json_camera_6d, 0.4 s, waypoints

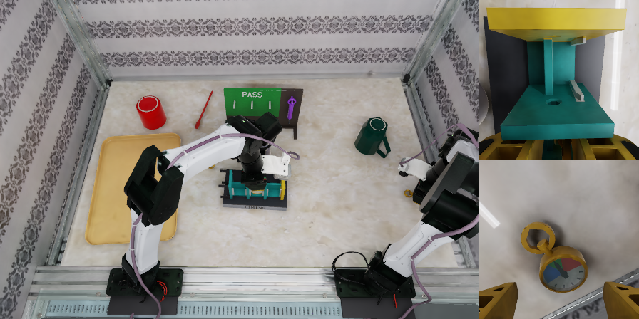R 542 90 1002, 9 45 89, 55 -76 34, 61. L 56 63 976, 24 54 80, -6 84 -55, 19. Camera 963, -3 -51 -86
{"right": {"position": [0.542, 0.090, 1.002], "rotation": [-0.830, -0.459, 0.315, 0.550, -0.764, 0.336], "gripper": 0.061}, "left": {"position": [0.056, 0.063, 0.976], "rotation": [0.969, -0.078, -0.234, -0.064, 0.835, -0.546], "gripper": 0.019}}

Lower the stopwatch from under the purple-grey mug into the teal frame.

{"right": {"position": [0.546, 0.098, 1.023], "rotation": [-0.836, -0.455, 0.308, 0.547, -0.737, 0.396], "gripper": 0.061}, "left": {"position": [0.051, 0.034, 0.927], "rotation": [0.941, -0.154, -0.303, -0.022, 0.862, -0.506], "gripper": 0.020}}
